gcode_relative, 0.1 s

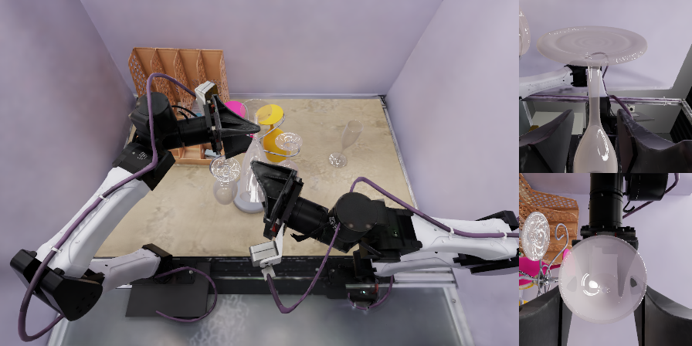R 112 16 438, 44 90 -2, 1 2 100, 51. L 213 21 436, 23 -97 -1, 4 0 100, 40. Camera -112 11 856, 48 -1 -87, -1 -100 0

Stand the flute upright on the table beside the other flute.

T1 G91 G1 X8.5 Y-10.5 Z1.5 A1.3 B1.6 C-1.5 S38.2
T2 G91 G1 X-4.3 Y13.4 Z2.3 A-0.1 B-0.1 C0.1 S39.8
